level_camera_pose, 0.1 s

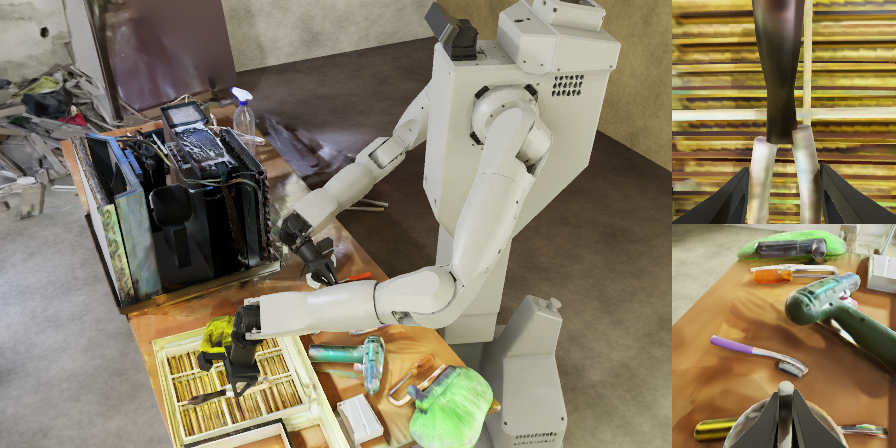R -1 1234 1500, 61 40 -69, -75 0 -66, 8. L -244 1292 1186, -24 97 -9, -34 1 94, 43. Camera 1340, 0 56 83, 100 0 0
R500809625561540431425500434008 L439823547476597491466501594043

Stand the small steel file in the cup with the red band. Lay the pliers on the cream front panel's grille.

R499810626560541431425500434025 L439823547477597491466501594058
